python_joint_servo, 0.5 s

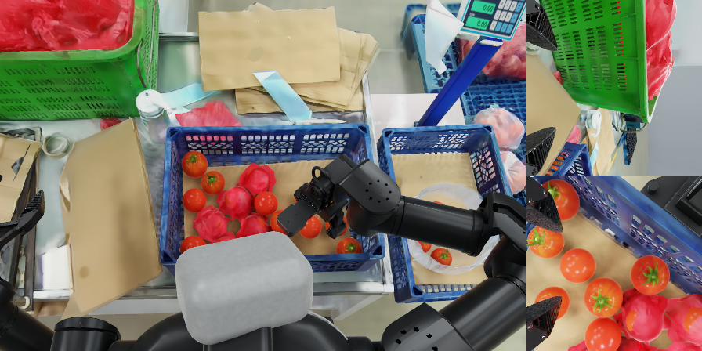R joints -69 -59 83 -134 15 35 85, 337 -163 333, -2 4 -100, 77 64 2, 81. L joints 0 10 60 -137 -10 57 -88, 377 455 509, 90 -34 -26, -35 -94 1, 92. Camera 12 -26 1397, 38 -1 -92, -2 -100 1
right.servo_j([-1.201, -1.024, 1.443, -2.342, 0.263, 0.608, 1.491])
right.gripper.move(0.081)
left.servo_j([0.007, 0.183, 1.043, -2.395, -0.172, 1.000, -1.539])
left.gripper.move(0.092)

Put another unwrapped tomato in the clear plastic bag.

right.servo_j([-1.218, -1.005, 1.484, -2.335, 0.266, 0.627, 1.472])
